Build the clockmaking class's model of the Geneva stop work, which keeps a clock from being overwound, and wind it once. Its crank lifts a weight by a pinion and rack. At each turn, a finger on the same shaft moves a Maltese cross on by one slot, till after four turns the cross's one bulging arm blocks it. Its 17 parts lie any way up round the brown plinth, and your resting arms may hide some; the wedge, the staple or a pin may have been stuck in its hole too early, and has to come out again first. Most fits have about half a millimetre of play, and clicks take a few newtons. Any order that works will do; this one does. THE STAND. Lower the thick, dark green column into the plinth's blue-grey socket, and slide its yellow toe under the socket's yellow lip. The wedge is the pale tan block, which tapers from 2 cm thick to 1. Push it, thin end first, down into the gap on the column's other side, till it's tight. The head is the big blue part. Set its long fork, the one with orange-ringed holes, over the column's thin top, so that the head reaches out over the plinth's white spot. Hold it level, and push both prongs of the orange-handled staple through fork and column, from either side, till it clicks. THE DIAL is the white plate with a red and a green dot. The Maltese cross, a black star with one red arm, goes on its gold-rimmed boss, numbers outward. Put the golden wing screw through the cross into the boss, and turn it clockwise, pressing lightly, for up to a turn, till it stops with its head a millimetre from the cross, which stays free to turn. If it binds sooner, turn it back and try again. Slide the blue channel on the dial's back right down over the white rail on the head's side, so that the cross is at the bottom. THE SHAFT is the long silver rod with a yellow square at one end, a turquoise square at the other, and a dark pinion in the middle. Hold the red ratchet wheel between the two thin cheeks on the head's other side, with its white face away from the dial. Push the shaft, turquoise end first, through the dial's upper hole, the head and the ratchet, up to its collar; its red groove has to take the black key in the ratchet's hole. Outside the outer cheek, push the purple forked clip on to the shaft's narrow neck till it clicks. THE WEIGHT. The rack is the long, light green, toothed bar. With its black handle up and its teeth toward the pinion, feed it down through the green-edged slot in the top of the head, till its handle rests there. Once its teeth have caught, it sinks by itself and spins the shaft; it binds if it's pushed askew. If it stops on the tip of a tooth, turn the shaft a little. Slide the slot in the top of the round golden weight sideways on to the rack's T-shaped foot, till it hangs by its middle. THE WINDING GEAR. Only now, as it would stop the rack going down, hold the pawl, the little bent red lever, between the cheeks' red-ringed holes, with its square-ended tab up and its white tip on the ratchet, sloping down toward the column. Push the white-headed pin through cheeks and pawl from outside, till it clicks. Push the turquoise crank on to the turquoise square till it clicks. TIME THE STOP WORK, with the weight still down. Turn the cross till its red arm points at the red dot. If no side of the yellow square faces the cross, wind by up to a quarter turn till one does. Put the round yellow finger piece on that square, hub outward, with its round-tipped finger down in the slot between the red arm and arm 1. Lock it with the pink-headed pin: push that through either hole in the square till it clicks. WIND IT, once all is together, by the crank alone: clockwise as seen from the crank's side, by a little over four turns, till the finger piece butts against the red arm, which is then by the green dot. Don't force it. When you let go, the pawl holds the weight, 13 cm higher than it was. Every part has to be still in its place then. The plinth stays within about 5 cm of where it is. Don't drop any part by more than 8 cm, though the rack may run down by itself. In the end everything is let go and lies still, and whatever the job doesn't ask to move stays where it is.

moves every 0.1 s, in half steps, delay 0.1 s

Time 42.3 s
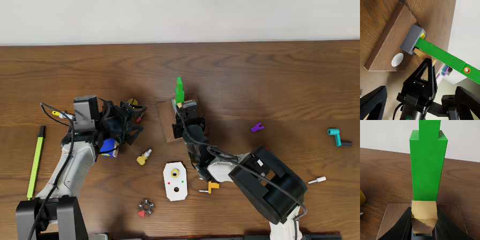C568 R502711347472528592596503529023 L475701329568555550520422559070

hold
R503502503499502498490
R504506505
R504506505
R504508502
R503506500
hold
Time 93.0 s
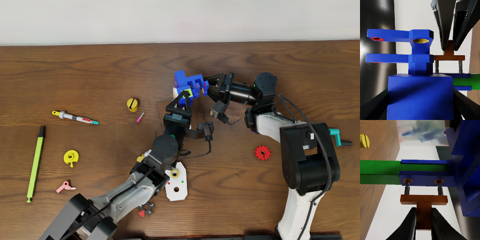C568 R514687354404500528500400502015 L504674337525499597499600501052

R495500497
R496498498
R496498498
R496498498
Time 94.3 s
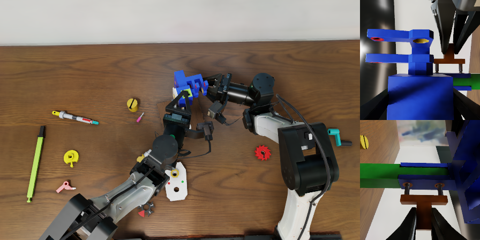C568 R512687353404500528500400502015 L504674337524499597499600501052

R480500491501496502490
R482500491
R480500488500494500490
R477500485500492500490
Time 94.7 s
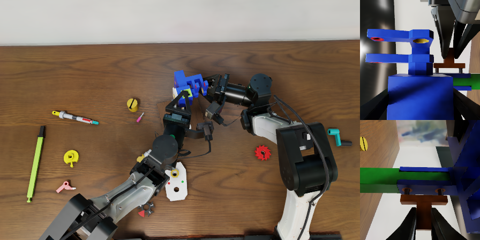C568 R510687353404500528500400502015 L504674337524499597499600501052

R473500483501490502490
R472500482501490502490
R471500480500490500490
R469500478500488500490
R476500483501490502490
R481500487501492502490
R484500490500494500490
R488500492
R491500495501496502490
R496500498
R498500501501498502490
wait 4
R495500497
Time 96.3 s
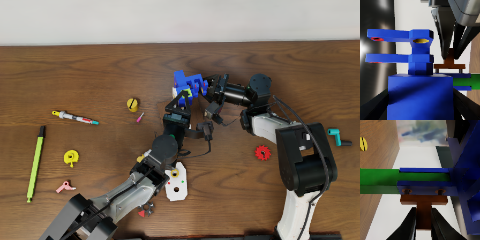C568 R510687353404500528501400502015 L504674337524499597500600501052

R489502493500494500490
R497500497500498500490
R507500502502502499490
R506496501
R506494501502502496490
R499494498502498496490
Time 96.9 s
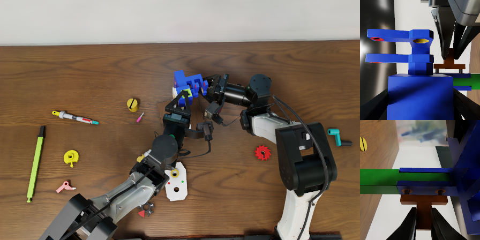C568 R510687353404500528501400502015 L504674337524499597500600501052

R492492496503494495490
R489492499503492497490
R489494499502490499490
R486498499501490502490
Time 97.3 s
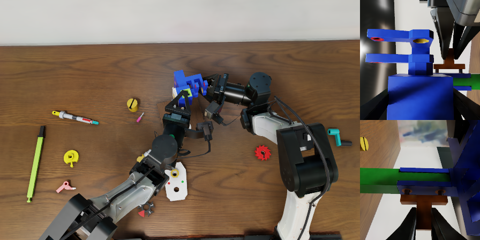C568 R510686353404501528499400502015 L504674337524499597500600501052

R485500497500488503490
R482502494500488503490
R482504491498490504490
R484506490498492504490
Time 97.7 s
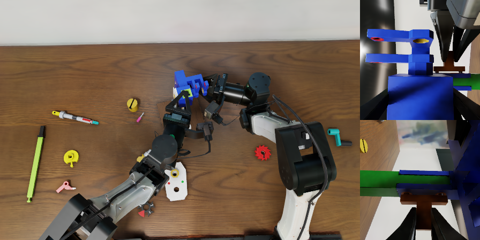C568 R509687353403500526501400501015 L504674337525499597499600501052

R484506487498494504490
R495504491498498501490
R505504496499504498490
R509500498500504497490
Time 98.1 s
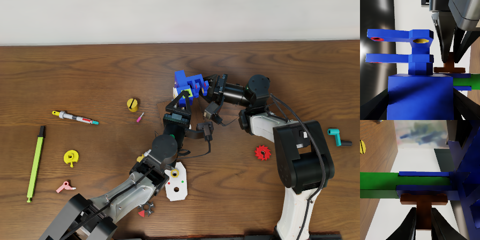C568 R509687353404498526502400501015 L504674337525499597499600501052

R513498500499506496490
R505496496501504494490
R499494493502500493490
R495492494503496495490 L496500501
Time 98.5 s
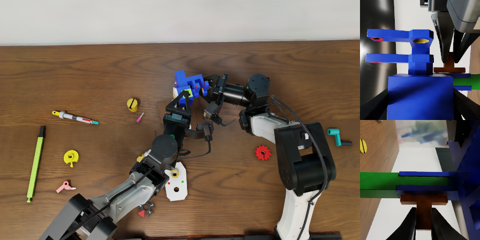C568 R509687352404500527501400502015 L504674337526499597499600501052

R492492494502494496490 L496500501
R489494493502490499490
R488494495502488499490
R485498494501488502490
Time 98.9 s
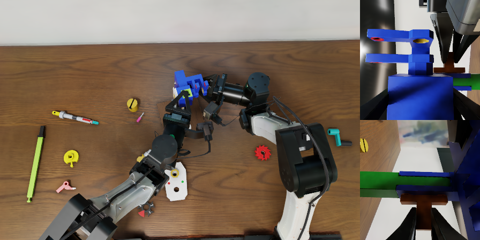C568 R509687353404501527499400502015 L504674337525499597499600501052

R484500493500486503490
R485502491500488503490
R488502489500490503490
R494502492498494501490
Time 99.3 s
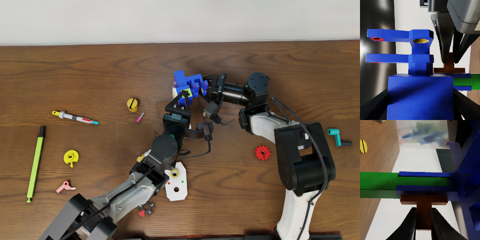C568 R508687353404500526500400501015 L504674337525499597499600501052

R499500496500496500490
R502500496500498500490
R502500496
R502500496
R502500496
R502500496
R502500496
R502500496
R502500496
R502500496
R502500496
R502500496
R502500496
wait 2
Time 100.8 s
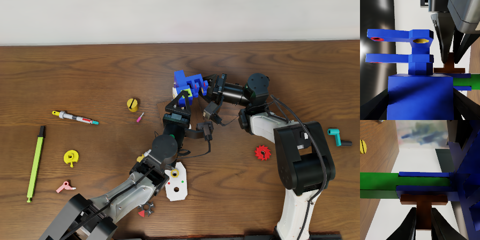C568 R509687352403500526501400501015 L504674337525499597499600501052

R503500500
R504500505499500498490
R496500498499498498490
R488498495500496500490
R485498491500494500490
R483500488499494498490
R479500486499492498490
R475498482500490500490
R471500480500488500490
R468500477499488498490
R475500482499490498490
R481498487500492500490
R481498487500492500490
R486500489499494498490
R489500493
R493498495500496500490
R496498498500498500490
R500498500
R504498505499500498490
R503498503
R503498503
R503498503
R503498503
R503498503
R503498503
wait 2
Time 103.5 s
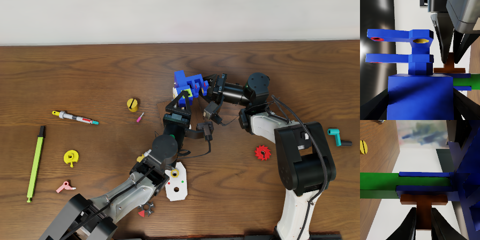C568 R509687353403500526500400502015 L504674337525499597499600501052

hold
hold
hold
R498498501501500502515
R498498501501500502515
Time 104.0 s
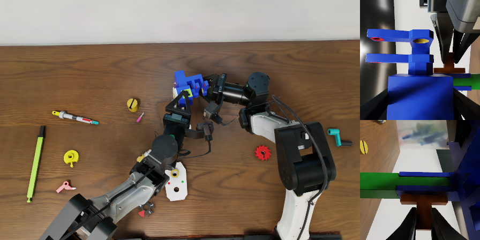C568 R509687352403501526500400502016 L504674337525499597499600501052

R500498503501502502512
R503500513500508500500
R503500516500510500500
R504500515500508500500
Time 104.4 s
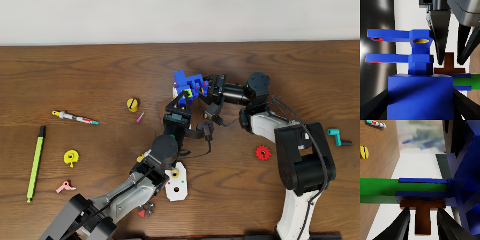C568 R508686351402500522500400501028 L504674337525499597499600501052

R503500513500508500500
R502500512500506500500
R502502509
R502502506
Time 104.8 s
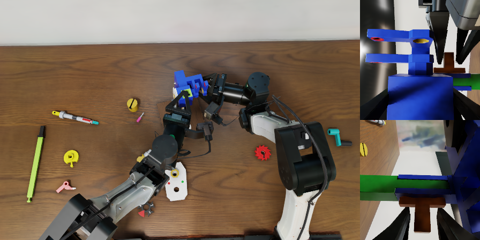C568 R508686352403500524500400501029 L504674337525499597499600501052

hold
hold
hold
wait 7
L500500500500500500526
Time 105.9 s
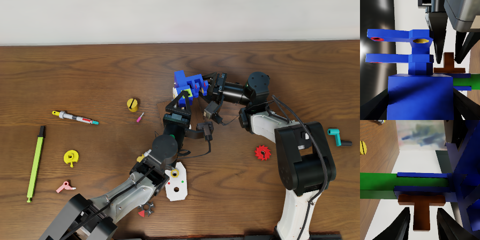C568 R509686352403500525500400501029 L504674337525499597499600501052

L500500500500500500526
L501498502500500500521
L501490502
L501490502
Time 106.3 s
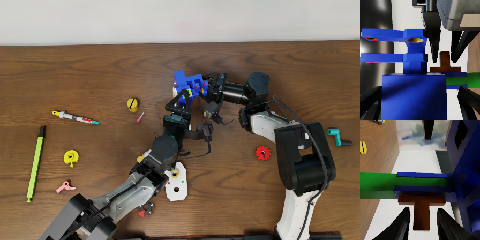C568 R509686352403500525500400501029 L504676337525500597498600500076

L501490502
L501490502
L501490502
L501490502
L501490502
L501490502
L501490502
L501490502
L501490502
L501492502
L501494502
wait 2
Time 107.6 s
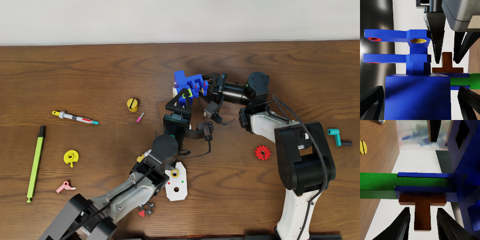C568 R509686352403500525500400501029 L504675337525500597499600501076

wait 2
L500500497502500499508
R502500499 L502500496502500499508
R506500498 L501500492
R510500497 L500504487
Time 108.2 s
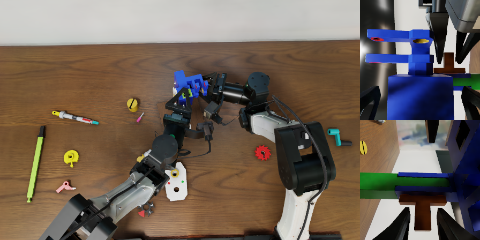C568 R509686352403500525500400501029 L504674337525499597499600501084

R517500496 L498504478
R525500493 L494504471
R535500489 L489506458
R541502484 L485508450
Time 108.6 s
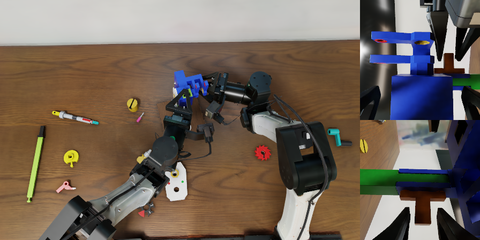C568 R510686353403500525500400501029 L505674335525499597499600501084

R562498481488502502500 L485512435496500501500
R578490478478504502500 L485518425490502500500
R590474478459510507500 L485556419467504498500
R592458479443514513500 L484590423448504493500
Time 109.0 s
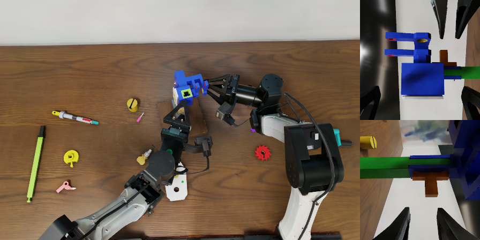C568 R521689353404502529500400509029 L504675325527503596498600498084

R586454479431516517500 L478614432433500485500
R580460478426518520500 L475616441430494477500
R574464473425520522500 L472614440426486473500
R571466470427522524500 L473604439426482470500
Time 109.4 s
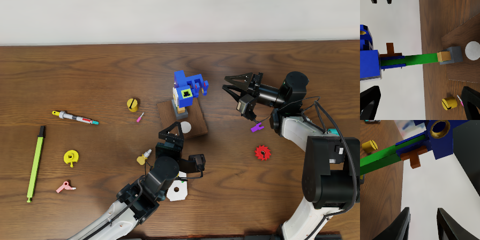C568 R536684353408508538510410542029 L499694314525540588495592460084

R567470466425522525500 L472584438429474467500
R565472465426524527500 L472566438432468468500
R562474462429526530500 L467556431435460471500
R558476460429526530500 L465552428434456474500
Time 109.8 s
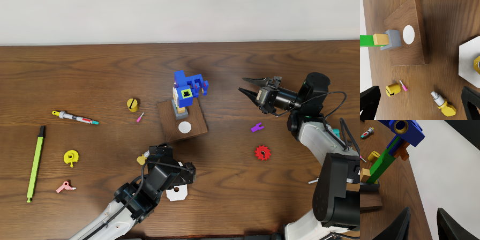C568 R547680350412514546526435571029 L491712302516573567506567426084

R557482459427528531500 L464542424437450477500
R555482457430530531500 L463536420438448478500
R552484453433532534500 L465530413440444484500
R548488451433532534500 L464526408439442488500
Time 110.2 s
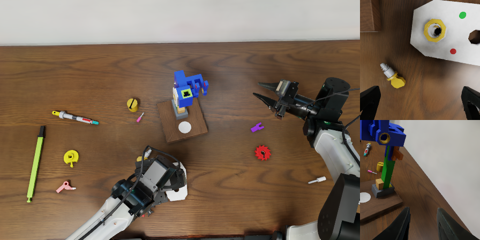C568 R557678345417520552545471584029 L481720288506592539529536411084

R542492450434532536500 L469520412444440492500
R539494453438530535500 L472518415447440495500
R528496459452524529500 L481520433459452497500
R520498468464518522500 L490522454471462496500
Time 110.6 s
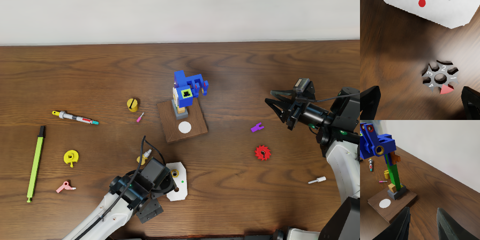C568 R564676338422525557560508579029 L474723273498599510553510416084

R509500477477512513500 L497516471482476497500
R505502483488508507500 L495514478486484499500
R500500487495504504500 L495512481490490500500
R500500487 L493510482491494502500
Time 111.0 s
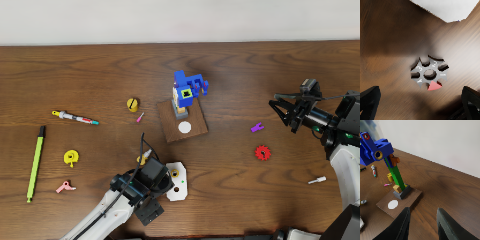C568 R566676337423527558563521574029 L474724271500600504562503422084

R500500487 L493510482491494502500
R500500487 L492510484491496502500
R501500489 L494510487493498501500
R499500493 L493508488
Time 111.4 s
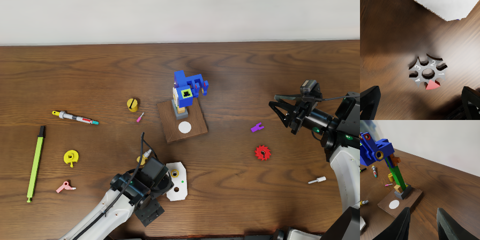C568 R566676335423527558564522574029 L474724270500600502564502423084

L494508489
L495506494
L497502497
hold
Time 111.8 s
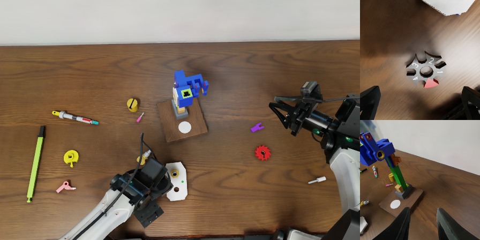C568 R566676335423527559564523573029 L474725269499600500564501423084

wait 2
L500506497
L502510496
L503512495
L507514496
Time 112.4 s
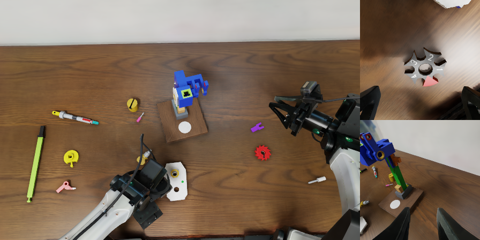C568 R566676335424527559564523573029 L473727267498600498565500424084

L510514500
L510514500
L510514500
L511514501
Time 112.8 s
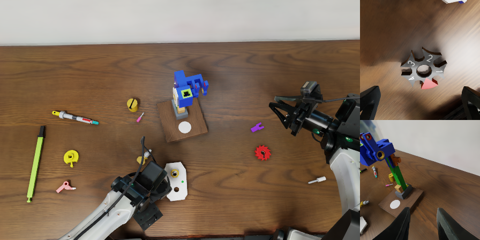C568 R566676335424527559564522573029 L473729266498600498565500424084

L510514502
L510514502
L507516502
L508516504
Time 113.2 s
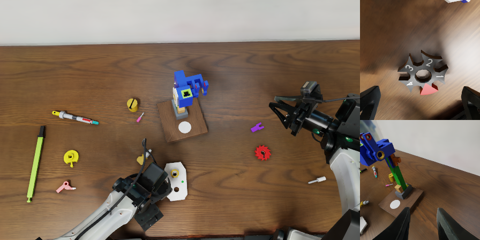C568 R566676335424527559564522573029 L473731266498600498565500424084

L508514504
L508514504
L508514504
L508516504
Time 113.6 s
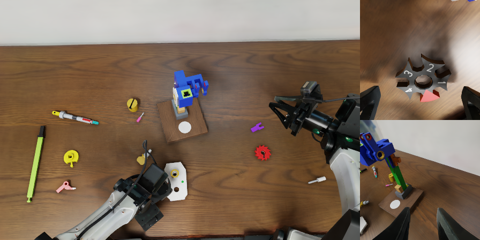C568 R566676335424527559564522573029 L473734266498600498565500424084

L507516502
L505514503
L507508505
L507504505
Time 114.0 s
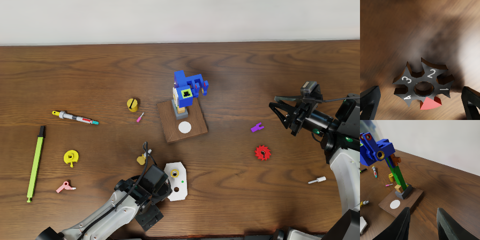C568 R566676335424527559564522573029 L473736266498600498565500424084

L507504505
L507504505
L507504505
L507504505
L507504505
L507504505
L507504505
L507504505
L507504505
L507504505
L507504505
L509504505
L514504507504504499500
L512504505
L512504505
L512504505
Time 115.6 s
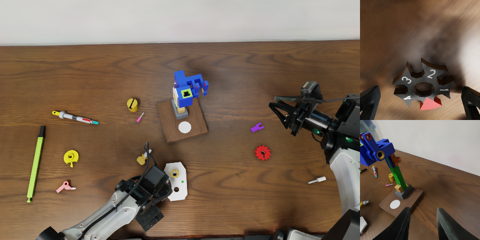C568 R566676335424527559564522573029 L473736266497600499565501424084

L512504505
L512504505
L512504505
L512504505
L512504505
L512504505
L512504505
L512504505
L512504505
L512504505
L512504505503504497460
L512504505503504497460
L510502502502504499460
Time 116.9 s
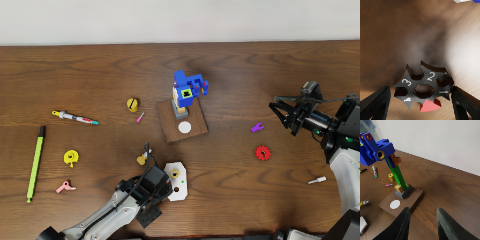C568 R566676335424527559564522573029 L474736267498600499565501424055

L507502502502502499460
L508502504502502499460
L508502504502502499460
L508502504
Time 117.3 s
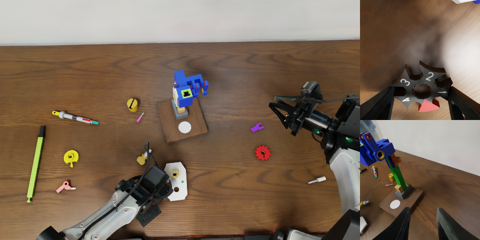C568 R566676335424527559564522573029 L474736266498600499565501424055

L508502504
L507502502
L507502502
L507502502
L507502502
L507502502
L507502502
L507502502
L507502502
L507502502
L507502502
L507502502
L507500502
L507498502
L508494504
L508488504
L508480504
L509470505
L514456511506502495490
L521444522511502494490
L542422548512500493490
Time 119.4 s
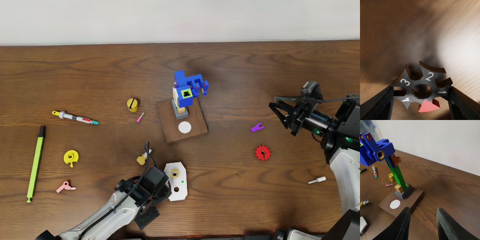C568 R566676335424527559564522573029 L472733264496600496565500424055

L560404573511498494490
L586412605511496494490
L598432619509494495490
L598472616506494498490
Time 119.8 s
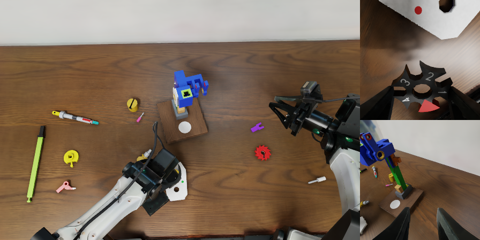C568 R566676335424527559564522573029 L481721276497600498566500425055

L593498610504492499490
L568518576504494499490
L546524550506496498490
L527508527507498496490
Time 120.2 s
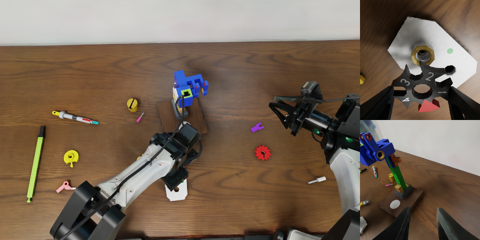C568 R566676335424527559564522573029 L493723290496600496569500427055

L521494522507500496490
L519488520509500495490
L519486520509502495490
L519486520509502495490
L518486519507502496490
